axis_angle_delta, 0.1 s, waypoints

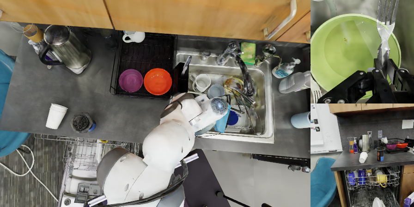R 253 -460 102, -1 0 -100, -71 70 1, 17. Camera 230 -193 1123, 19 -8 -98, -42 -91 0

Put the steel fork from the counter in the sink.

position: -0.1 0.1 0.1; rotation: -0.42 -0.66 -0.63 0.7; gripper: 3.6
